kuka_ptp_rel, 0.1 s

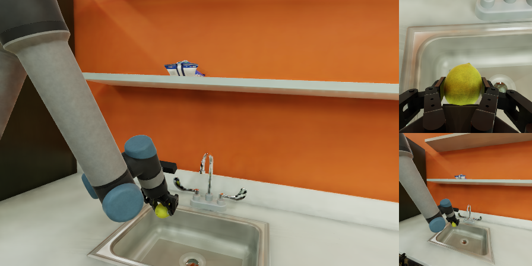R joints -220 -70 136 -181 -72 -34, 513 -159 168, 50 -2 -87, -4 -100 0, 50. Camera -137 -476 552, 94 30 -16, 31 -95 6

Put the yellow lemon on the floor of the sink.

PTP_REL {A1 -0.15, A2 5.00, A3 -0.75, A4 -4.09, A5 0.08, A6 0.14}
GRIP(35.4)
